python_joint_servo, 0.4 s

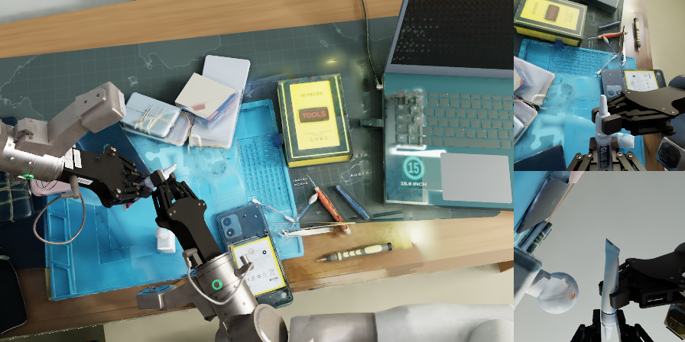R joints 23 26 -79 -103 -122 51 39, 432 28 142, 96 26 14, -26 54 80, 18. L joints -103 38 123 -81 -73 15 -58, 433 59 128, -19 -68 -71, -97 1 25, 15. Camera 136 -36 969, 31 -8 -95, -25 -97 0
right.servo_j([0.396, 0.459, -1.380, -1.797, -2.128, 0.889, 0.687])
right.gripper.move(0.018)
left.servo_j([-1.793, 0.663, 2.147, -1.409, -1.280, 0.258, -1.017])
left.gripper.move(0.015)

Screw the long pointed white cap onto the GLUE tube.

right.servo_j([0.387, 0.444, -1.377, -1.786, -2.128, 0.881, 0.684])
right.gripper.move(0.000)
left.servo_j([-1.793, 0.662, 2.146, -1.410, -1.280, 0.256, -1.018])
left.gripper.move(0.000)
